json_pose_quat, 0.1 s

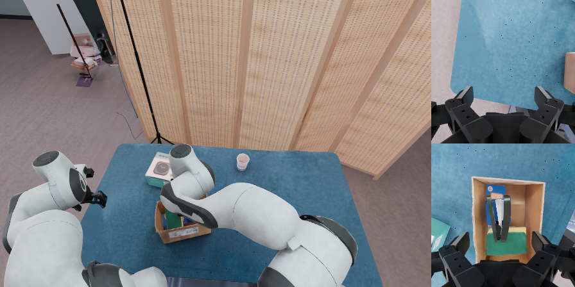R 388 129 248, 0 0 -100, -95 -30 0, 85. L 300 507 277, 0 0 -100, 23 -97 0, 85. Camera -48 -10 1129, 65 4 -76, 8 -100 1
{"right": {"position": [0.388, 0.129, 0.248], "rotation": [0.000, 0.807, -0.590, 0.002], "gripper": 0.085}, "left": {"position": [0.300, 0.507, 0.277], "rotation": [0.000, -0.993, -0.117, 0.001], "gripper": 0.085}}

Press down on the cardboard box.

{"done": true}
